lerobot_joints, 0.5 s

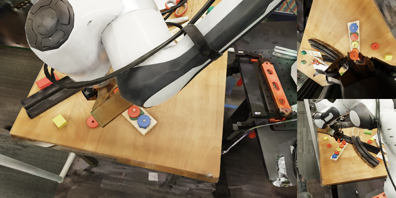R joints 21 30 -7 -100 -14 118 77, 608 108 108, -12 -29 -95, 80 54 -26, 37. Camera 525 410 634, 1 -45 -89, -100 -1 0
{"j1.pos": 21.1, "j2.pos": 30.2, "j3.pos": -6.7, "j4.pos": -99.5, "j5.pos": -13.6, "j6.pos": 118.5, "j7.pos": 76.9, "grip.pos": 45}

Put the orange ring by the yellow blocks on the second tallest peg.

{"j1.pos": 23.5, "j2.pos": 36.6, "j3.pos": -7.4, "j4.pos": -96.9, "j5.pos": -20.6, "j6.pos": 120.3, "j7.pos": 76.0, "grip.pos": 0}
